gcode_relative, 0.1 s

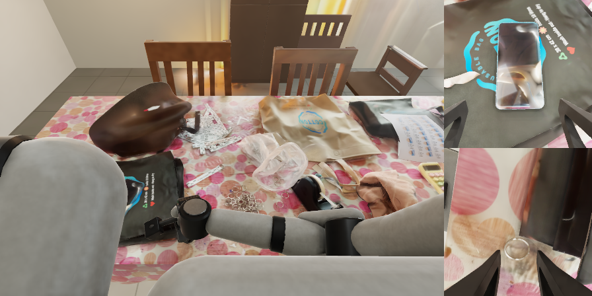R 333 164 16, -5 11 -99, 94 33 -1, 34. L 355 426 112, 68 -22 -69, -30 -95 1, 88. Base. Camera 64 61 658, 70 0 -71, 1 -100 0

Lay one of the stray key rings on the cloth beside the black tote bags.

T1 G91 G1 X1.2 Y0.4 Z5.8 A0.2 B0.1 C-0.3 S34.9
T2 G91 G1 X0.0 Y0.0 Z0.0 A0.0 B0.0 C0.0 S90.0
